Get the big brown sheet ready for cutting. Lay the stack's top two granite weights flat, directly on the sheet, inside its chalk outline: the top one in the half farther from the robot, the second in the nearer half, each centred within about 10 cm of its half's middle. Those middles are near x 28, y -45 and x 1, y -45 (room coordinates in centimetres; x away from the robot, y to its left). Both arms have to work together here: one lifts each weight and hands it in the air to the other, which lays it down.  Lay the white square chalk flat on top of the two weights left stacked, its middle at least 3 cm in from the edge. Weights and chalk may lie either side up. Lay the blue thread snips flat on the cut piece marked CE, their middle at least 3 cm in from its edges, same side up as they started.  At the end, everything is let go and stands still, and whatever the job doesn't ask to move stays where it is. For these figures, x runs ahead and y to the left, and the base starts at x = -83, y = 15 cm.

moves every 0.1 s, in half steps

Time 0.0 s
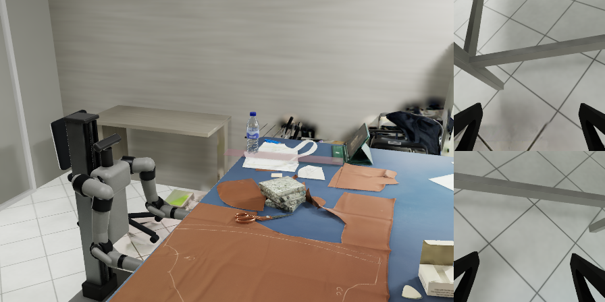C520 R458827636565566463467480408089e351774687 L510823765575564483463520409089e394774799

R482462520506502498500 L467466493497498503500
R461424537510504498500 L431432484492496507500
R450402543509506496500 L417414480488496507500
R439414536510508498500 L414426488488494509500
R441418542511506500500 L415428490491494510500e443524481
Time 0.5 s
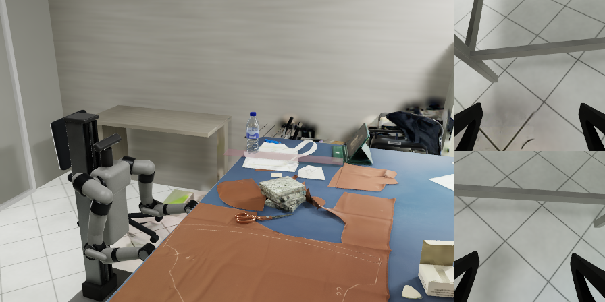C520 R450806647566567467464489407089e343778691 L494804762573566482465513407089e385778801

R446414542511506500500 L416422483490494508500e451522467
R452408538510506498500e497514537 L423416478488496507500
R459404537511506496500e513512538 L429414482490496508500
R466402534509504496500 L438408479490498506500
R471400526507502497500 L461406476491502510500
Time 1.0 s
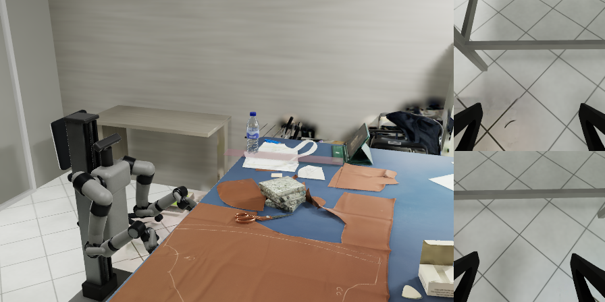C520 R440783658567569472462499408089e342778697 L477784757568570478467502406089e379779796

R482434509 L481438495498500507500
R490466491 L492454501498496494500
R490446497501500502500 L489444489497500503500
R488456507502498506500e490442508 L485454495500502504500
R496462501 L490454495497500493500
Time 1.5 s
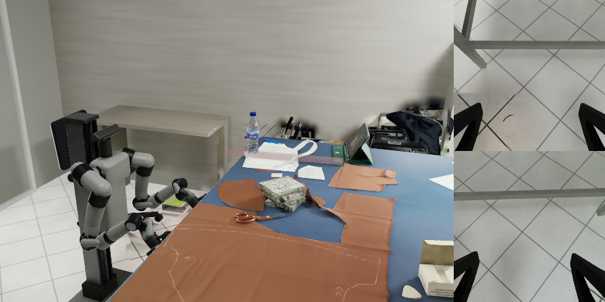C520 R437772659566569472461500408089e338766695 L475773756568570477468501405089e378767795

R497440503502500499500 L490444491499502503500
R490454506 L483454496500502506500
R493468498 L492450495496498495500
R494436496497500499500 L495438493500502500500
R491452499 L488450496501502502500
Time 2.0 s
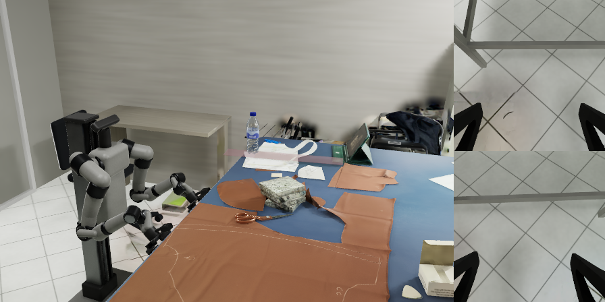C520 R436763660567570474462501407089e335754695 L473764756567571477467501406089e375755797

R499464496 L495454498498500494500
R496438495 L495440493499502503500
R491456499e495444504 L490448495501502502500
R497468497 L498454494498500494500
R500438496500498500500 L497442493499504503500
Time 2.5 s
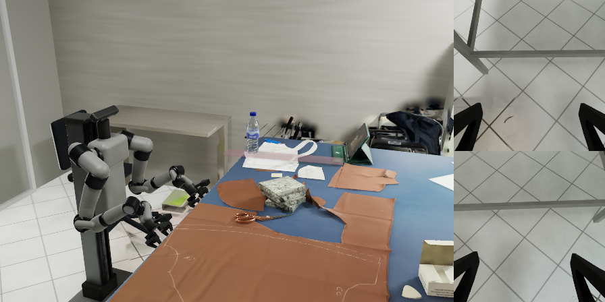C520 R436753660567569473462500407089e334743695 L472754755567570476466501406089e374744799

R496454501 L492450495499502503500
R501466497 L497454497
R502436499499496498500 L498440494499502503500
R496454501 L494448496501502502500
R497470499 L496456495
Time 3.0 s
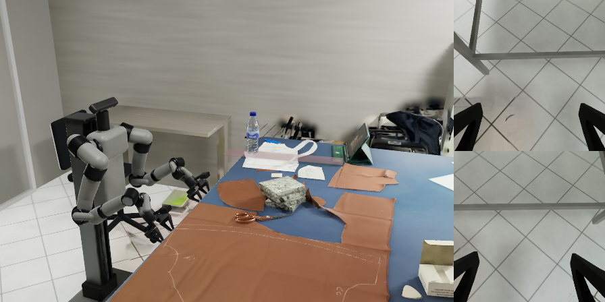C520 R437742660568568474464500407089e334732694 L472743755567570475465500406089e375733799

R499440498 L499440492499502503500
R494456502e500446500 L493450494500502500500
R499468498 L499456496
R499436496500496500500 L497444493499504503500
R496454500 L492450495501502502500
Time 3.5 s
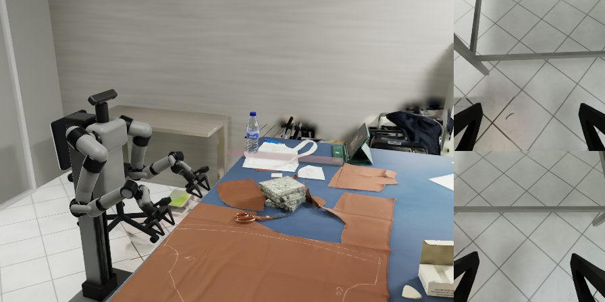C520 R436733661568569476466501406089e333722693 L471734754566571474463501407089e374724800

R498470494 L497456497
R499438496e506450500 L498440494499502503500
R496454500e503448507 L494448496501502502500
R499466498 L497456497
R501436497500498500500 L499440492499502503500
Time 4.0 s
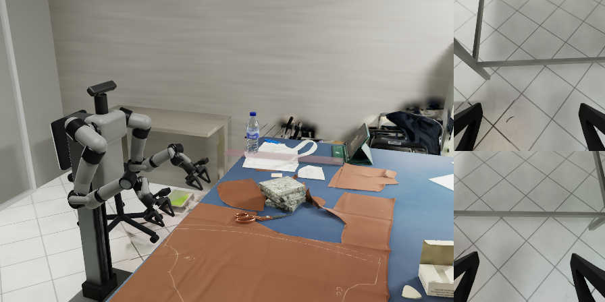C520 R436723661568569476467500406089e332711692 L471724754566570474463501407089e375713800

R496454501 L493450494501502502500
R501468497 L498456494498500494500
R500438496499498498500 L497442493499502503500
R496452500 L492450497501502502500
R497468497 L499454496
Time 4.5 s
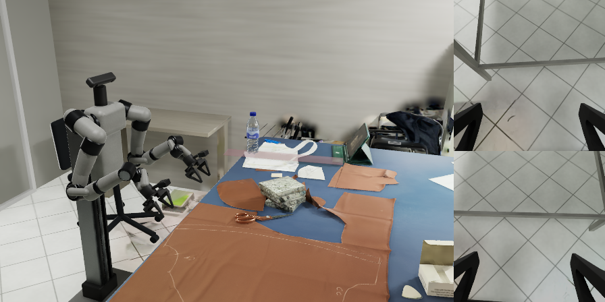C520 R437712661569568477468501405089e332701691 L471713753567570473462501408089e375703800

R499438498498498501500 L500440494499502503500
R494456502e500446500 L492450495499502503500
R499468496 L496456495
R519456478496498484500 L516452485494500483500
R536442465494494472500 L542432469487502471500
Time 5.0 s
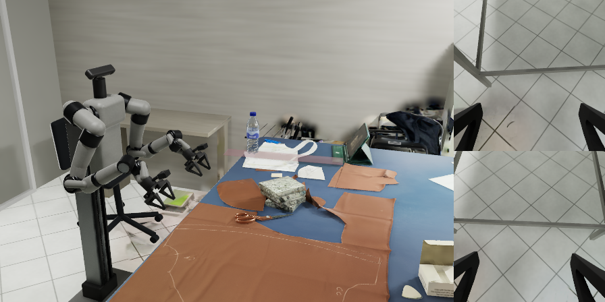C520 R440701660575563479471502404089e331692690 L473703751571564470461500408089e375695802

R541430450488494468500e499490485 L551414461484506463500
R538430453488494468500e503494490 L548414464485506465500
R531430463486492469500 L530430461493514471500e513496495
R523436470484490474500 L519442461503518473500e517492504
R510456481476484483500 L503454458510524475500
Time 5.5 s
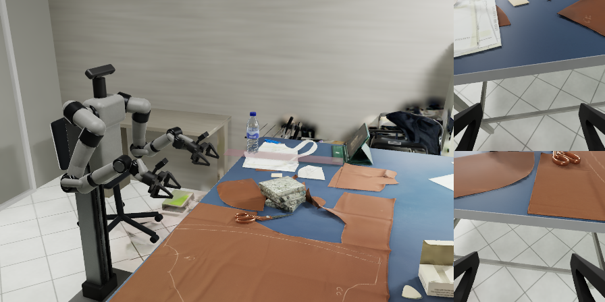C520 R448684652590537479478497402089e328690686 L482686742582541460453508412089e380692805

R504466488470482490500 L494456457515528477500
R500472494467480493500 L492462462519528478500
R499472498469478492500e461464453 L491460459519528476500
R499472498469478491495e463462454 L488464457519530478500
R500472500467478493495 L487466460519528478500
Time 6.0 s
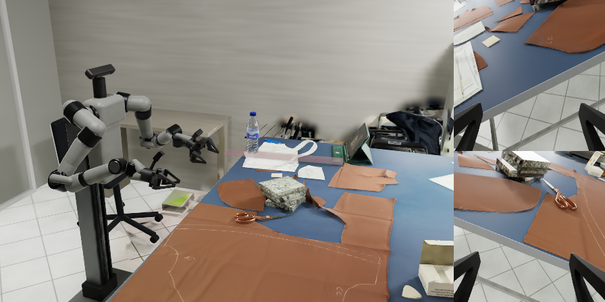C520 R449675652597522487494473404085e320683676 L481677732578533446437532429089e391683818

R496480501470480494500 L487466460519528478500
R497476499467480493500 L484470459519530478500
R496478501469480492500 L486468463519528478495
R496478501467480493500 L486474465520526480495
R495478504467480493495e484466470 L486476463520528480500
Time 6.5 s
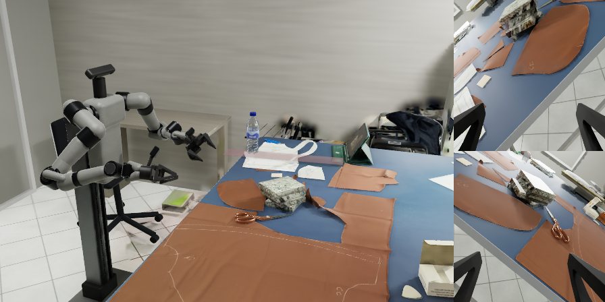C520 R449667653599511500506448415083e316677671 L477670722569529433431555453085e401671825

R497478503467480493495e486464469 L486476465519528478500
R495480504467480493495 L487476466519528478500
R495480504469480492500 L485478465520528480500e542428516
R493482503469480492500 L485478465520526480500e544424513
R493482503467480493500 L486474469519526478500
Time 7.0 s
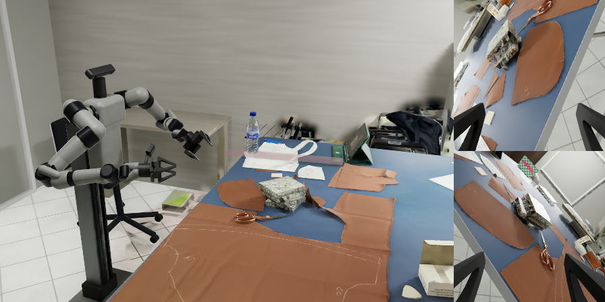C520 R447661656599503516513427433077e314672666 L473664713557529423435574480085e411656828

R493480505467480491500 L486474469519528478500
R493480505467480491500 L484480470519528478500
R493480503467480493495 L482482470519526478495
R493478503467480491495 L482482470520526480495e526440494
R491482504467480491495 L482482470520528480500e525438493
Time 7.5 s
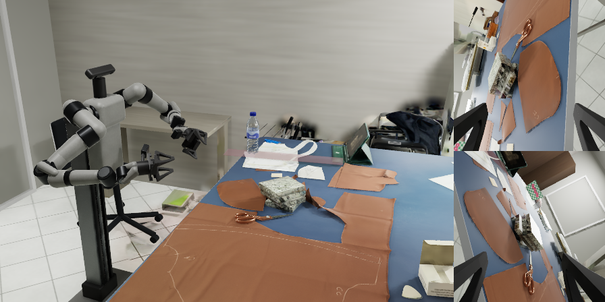C520 R445656658594500534515411457071e315667661 L468660705543534416449586509080e416645828

R491482504467480491500 L486478473519526478500
R491482504467480491500 L486478473519526476500
R492482501467482491500 L479488472518528480500
R495488498479490495500 L487490482511516489500
R495490498483490494500 L487488483509514490500e511472489
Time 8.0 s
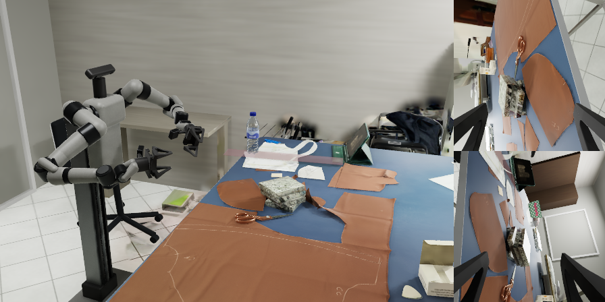C520 R442653660588503547513403482070e318662657 L466657701533540414468590530080e420637826

R494490500480488493500 L484494480511518489500e512470487
R494490496481490495500 L488488481510518488500
R497486499488494496500 L492488486505510492500
R497492497488494496494 L489492487506510493500
R495494498485492495494 L486496486510514492500
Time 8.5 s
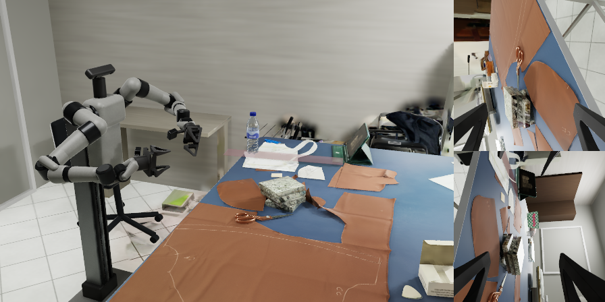C520 R441652661584505554510401495065e321659655 L464655698527544414480590540080e422633824

R494492496483492494500 L487494483509516490500
R495490498483490494500 L487492483509514490500
R499494496490494497500 L489496489505508496500
R502494493 L491498493
R500496496 L494502496
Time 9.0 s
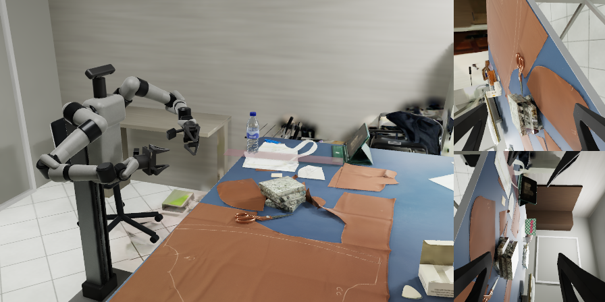C520 R440651662581507558507400504064e323657653 L463654696524547415488588545080e423631822

R500498496 L494502496
R500498496 L494502496
R500498496 L494502496
R500498496 L495500498
R500498496
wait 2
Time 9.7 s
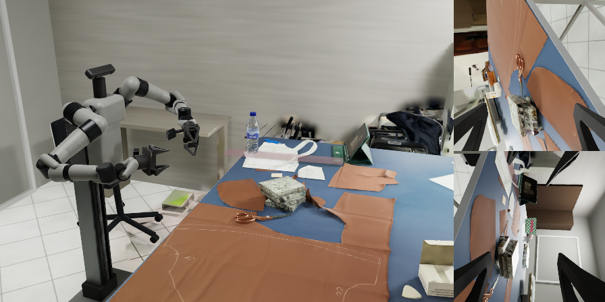C520 R440651661581508558507400504064e323657653 L462654696523547415488588545080e423631822

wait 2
B504497501
B508495503
B513492505
B516491506
B517490507
B517490507
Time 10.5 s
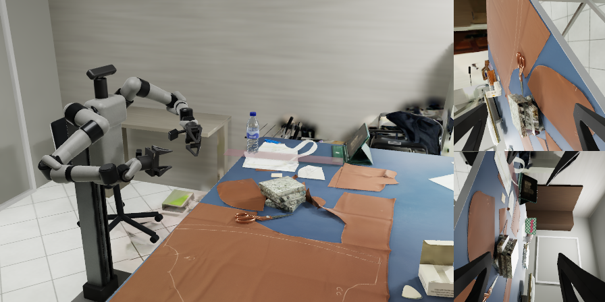C520 R444651658581508559507400504064e327657649 L466654693524547415488588545080e425631819

B516490507
B516490507
B516490506
B516490507
B517490507
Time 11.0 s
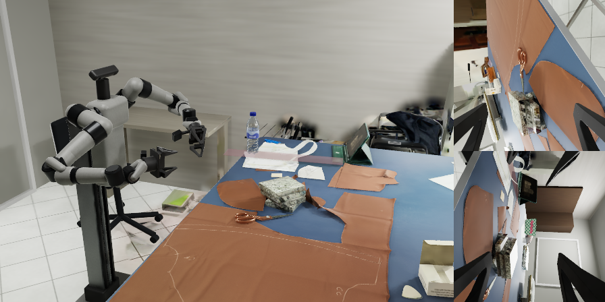C520 R449651656580508560507400504064e332657644 L470654691526547415487588545080e428631816

B517490507
B517490507
B517490506
B516490506
B516490507
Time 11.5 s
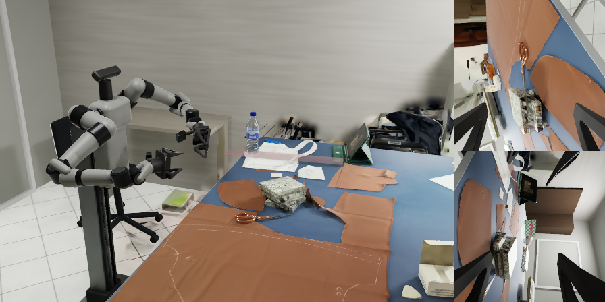C520 R455651653578508561507400504064e338657639 L475654689527547416486588545080e430631813

B516490507
B517490507
B517490507
B517490506
B517490506
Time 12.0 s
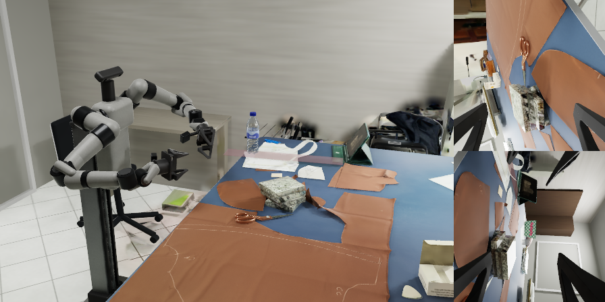C520 R460651650577508563506400504064e344657634 L480654686529547416485588545080e433631810

B516490506
B516490507
B516490507
B516490507
B517490507
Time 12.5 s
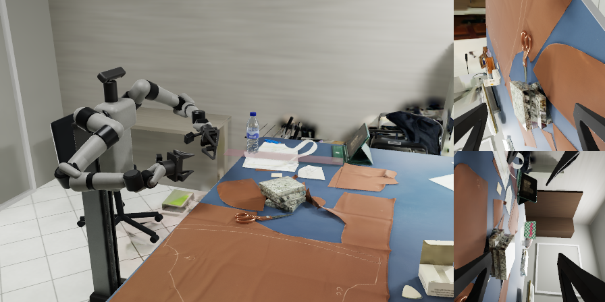C520 R466651648576508564506400504064e350657630 L485654684530547417485588544080e436631807

B517490507
B517490506
B517490506
B516490507
B516490507
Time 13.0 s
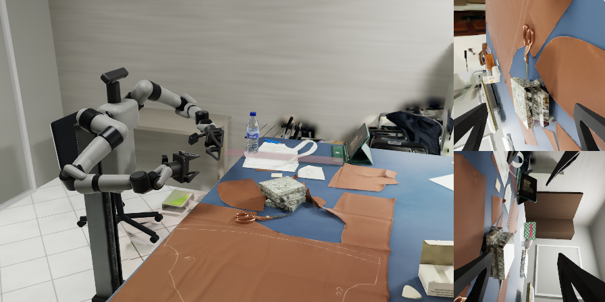C520 R472651645575508566506400505064e356657625 L490654682532547418484588544080e439631804

B516490507
B516490507
B517489507
B517489506
B517489506
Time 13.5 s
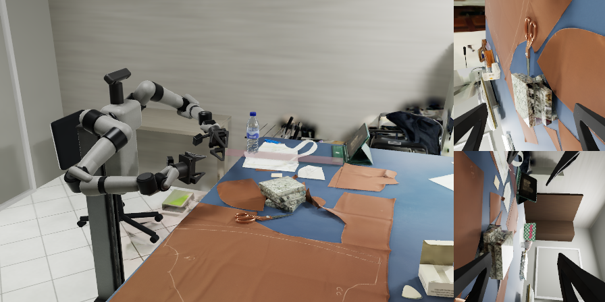C520 R478651643574508567506400505064e362657621 L495654680533547418483588544080e441631801

B517490507
B516490507
B516490507
B516490507
B516490506
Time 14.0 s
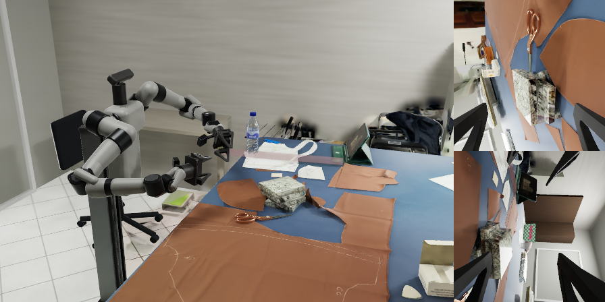C520 R483651640572508569506400505064e368657616 L501654678535547419482588543080e444631798

B517490506
B517490507
B517490507
B517490507
B516490507
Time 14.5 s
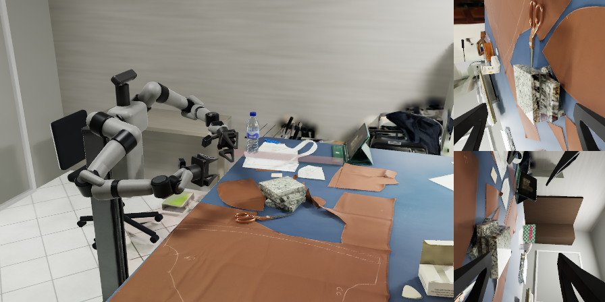C520 R489651638571508570506400505064e375657612 L506654676536547419481588543080e447631795

B516490506
B516490506
B516490507
B517490507
B517490507
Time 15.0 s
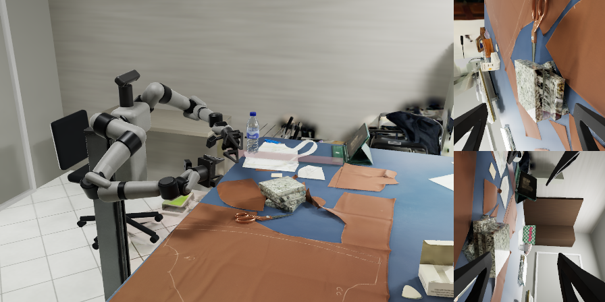C520 R495651636570508571506400505064e381657608 L511654674538547420481588543080e450631792

B517490507
B516489506
B516489506
B516489507
B516490507
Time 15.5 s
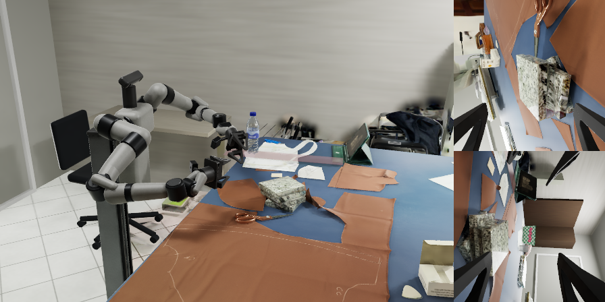C520 R501651634569508572506400505064e388657604 L516654672539547421480588542080e453631789

B517490507
B517490507
B517490507
B517490507
B516490507
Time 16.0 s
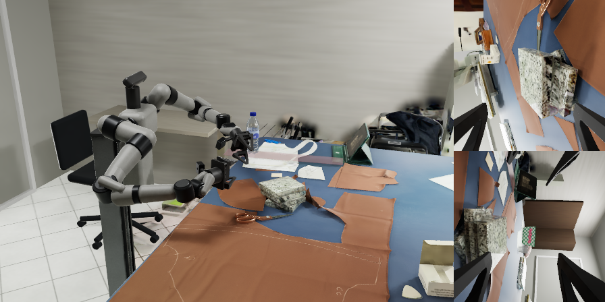C520 R507651632567508574506400505064e394657600 L521654671541547422479588542080e456631786

B516490506
B516490506
B516490507
B516489507
B516489507
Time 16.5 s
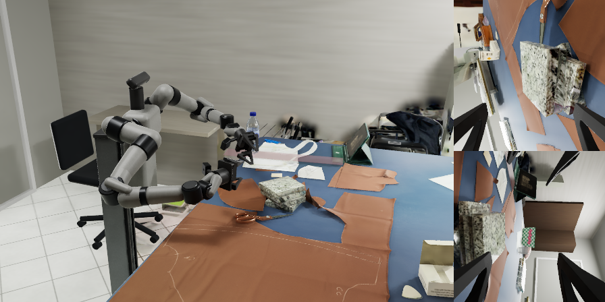C520 R513651631566508575506400505064e401657596 L527654670542547422478588542080e460631784

B517489507
B517490506
B517490506
B516490507
B516490507
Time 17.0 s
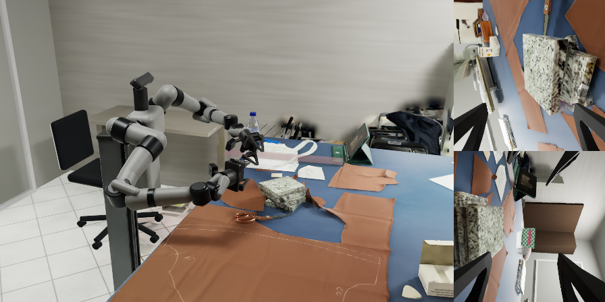C520 R519651629564508576506400505064e408657592 L532654668543547423477588541080e463631781

B516490507
B516490507
B517490506
B517490506
B517489507
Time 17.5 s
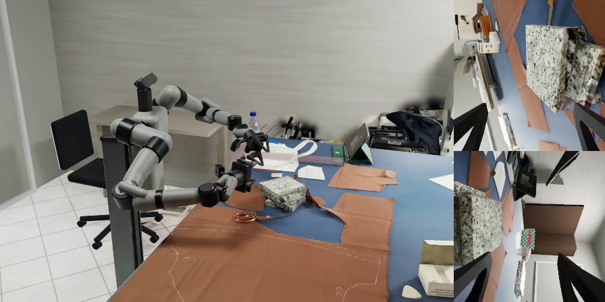C520 R525651627563508577505400505064e414657589 L537654667545547424477588541080e466631778

B516489507
B516489507
B516490507
B516490507
B512493504
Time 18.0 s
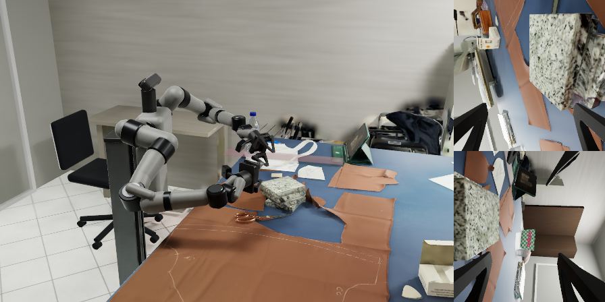C520 R531651626562508578505400506064e421657585 L543654666546547425476588540080e469631776

B508495502
B504497501
hold
hold
hold
L512506473
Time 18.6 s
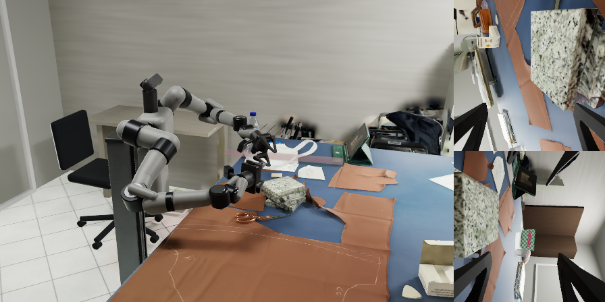C520 R532651625561508579505400506064e422657584 L544654664546547425476588540080e471632774

L524514446
L524516442
L524510442
L530512440
L526512444
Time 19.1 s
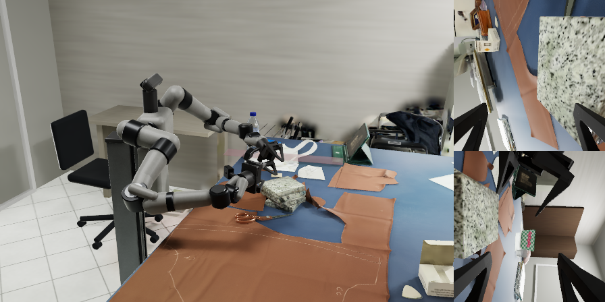C520 R533651626561508579505400506064e423657584 L550659650546547425475588540080e479639762

L524512442
L530512440502500500500
L524512444
L510516467
L501526488
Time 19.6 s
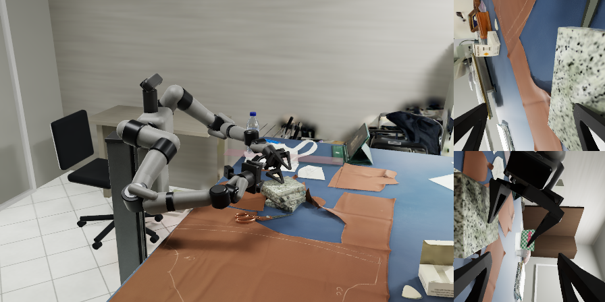C520 R533651625561508579505400506064e423657584 L555662639546548425476588541080e484643751

L500540500
L502544504
L498554504
L496568506
L489566521504500506500
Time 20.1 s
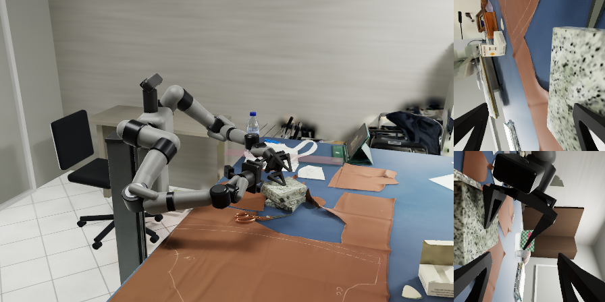C520 R533651626561508579505400506064e423657584 L556663638548542423480591537078e484644750

L482564535507500510500
L477564546511500511500
L480566550511498509500
L480564552511498509500
L480564552511498511500
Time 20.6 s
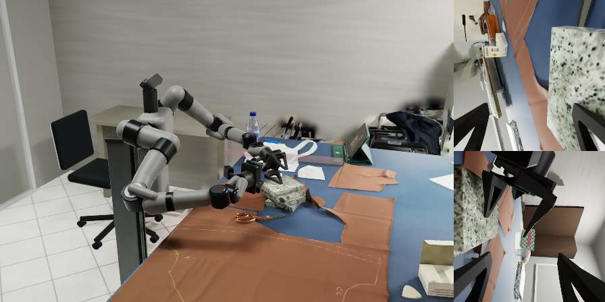C520 R532651625561508579505400506064e423657584 L553663642547541422482591537077e482644755

L482564554511496511500
L482564554511496511500
L487538541509496511500
L492510531509498511500
L498486522511498509500
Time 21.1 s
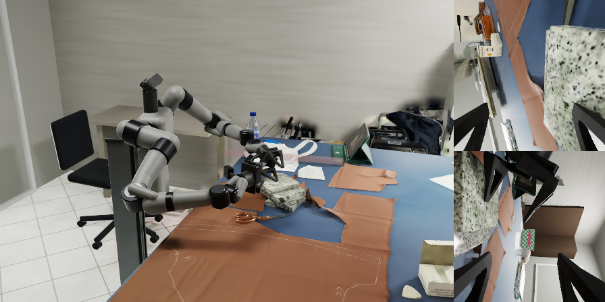C520 R532651625561508579505400506064e423657584 L550663648545545423478589539078e479641761

L501460516506498506500
L486464533498498498500
L474474552493498492500
L473502564494496496500
L487514545496494500500e471502536
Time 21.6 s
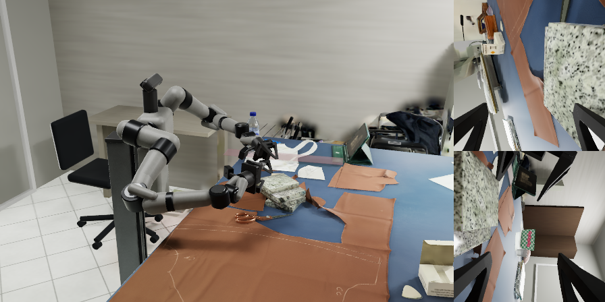C520 R533651625561508579505400506064e423657584 L545659657546543422479590538079e474637770

L486506533496496498500
L484496529494498498500
L486496533
L492500531498498498500
L490498521
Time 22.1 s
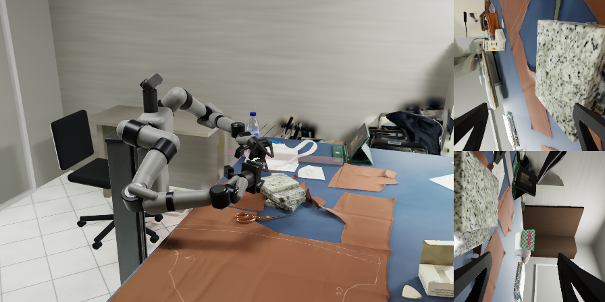C520 R533651625561508579505400506064e423657584 L541659663547541422480591535079e469636775

L491500519498500498500
L491498515496500498500
L491498515
L491496515498500498500
L493496513
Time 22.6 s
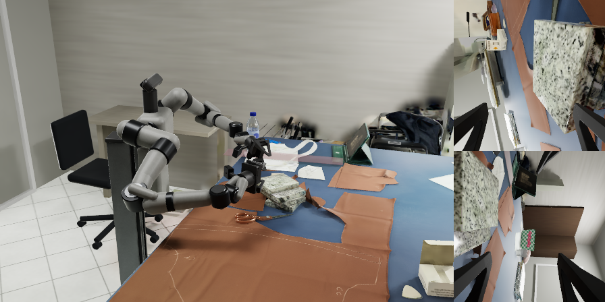C520 R533651625561508579505400506064e423657584 L539659667548539421481592534079e466634778

L497498508
L498498504
L498496502
L498496502
hold
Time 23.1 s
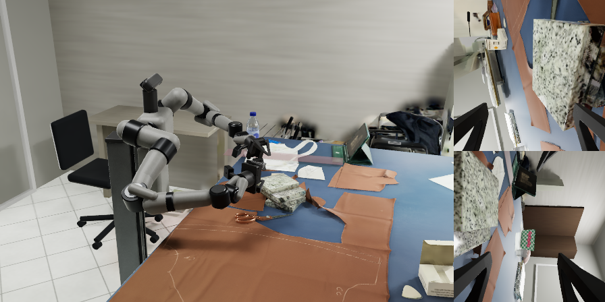C520 R533651625561508579505400506064e423657584 L539659667548539421481592534079e465635778

hold
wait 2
L498522504485502493500
L497548508473502486500
L495580518471500486500
L493580515471502488500
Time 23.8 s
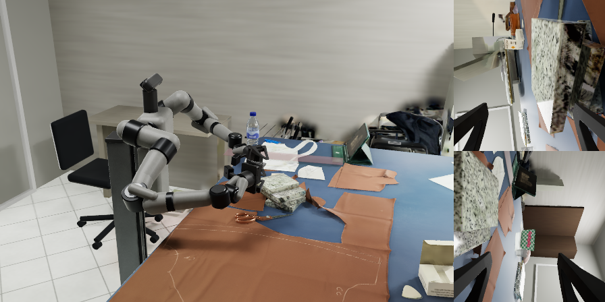C520 R533651625561508579505400506064e423657584 L538667670549518415492598516079e463642778

L503544486483502493500
L515518465
L523492452
L529496456
L531502460
